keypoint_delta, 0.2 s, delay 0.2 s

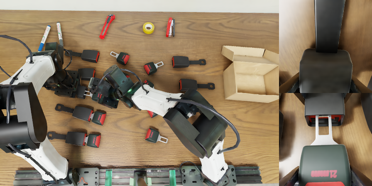R -136 764 252, -67 73 14, 20 0 98, 51. L -238 766 273, 17 99 -3, 16 1 99, 49. Camera 788, 3 94 33, 100 -3 0

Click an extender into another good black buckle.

R521503501514506532495507450 L506502499500498454514498540
